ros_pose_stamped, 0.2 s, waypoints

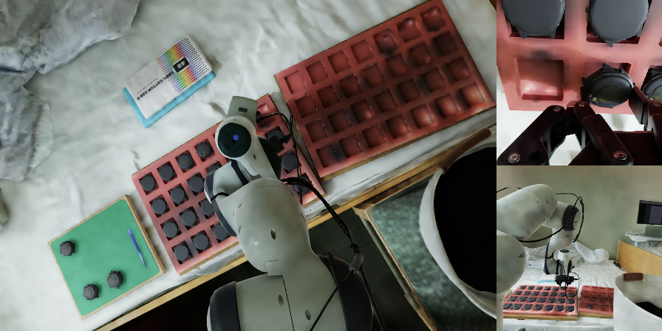R 240 -662 65, 18 -25 -95, 83 55 1, 45. Camera -6 -457 1137, 20 -8 -98, -98 -2 -20
pose: {position: {x: 0.2403, y: -0.6618, z: 0.0646}, orientation: {x: 0.468, y: 0.870, z: -0.068, w: 0.140}}
gripper: {position: 0.0454}

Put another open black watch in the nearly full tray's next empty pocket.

pose: {position: {x: 0.2412, y: -0.6693, z: 0.0516}, orientation: {x: 0.466, y: 0.869, z: -0.076, w: 0.144}}
gripper: {position: 0.0049}
